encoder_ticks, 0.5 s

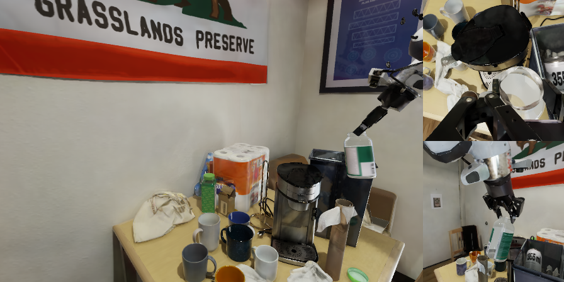R joints -24 -14 -9 -122 34 122 120, 517 -220 475, 52 26 -81, 24 -96 -16, 50. Camera 299 584 600, 76 -61 -22, -63 -78 0
1771,1884,1947,661,2431,3434,3413,50

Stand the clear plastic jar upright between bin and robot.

1829,1844,1865,321,2766,3735,2989,10
